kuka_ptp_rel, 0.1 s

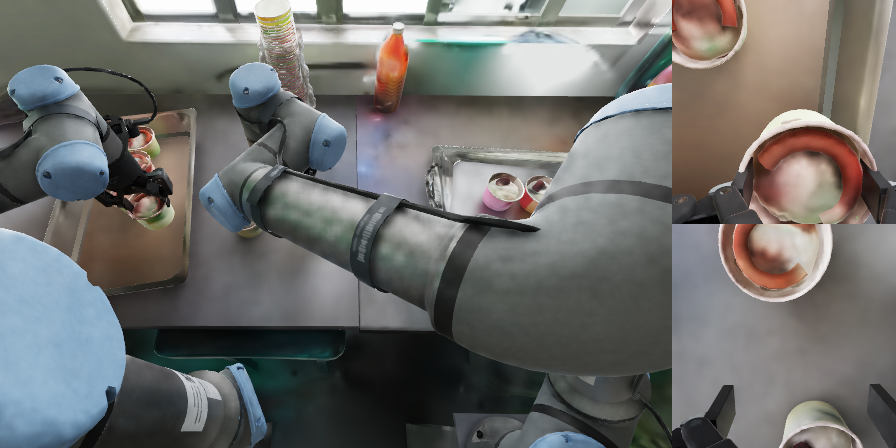R joints -38 -117 -88 -65 89 147, 506 127 107, 1 -1 -100, -100 10 -1, 87. L joints -61 -92 -117 -60 90 14, 466 413 130, 0 0 -100, 25 -97 0, 69. Camera 76 -3 748, 49 1 -87, 1 -100 -1

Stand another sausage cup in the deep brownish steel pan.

R: PTP_REL {A1 1.30, A2 -2.02, A3 2.81, A4 -0.77, A5 0.01, A6 1.28}
R: GRIP(87.6)
L: PTP_REL {A1 2.34, A2 -1.63, A3 0.19, A4 1.53, A5 -0.01, A6 3.56}
L: GRIP(68.8)
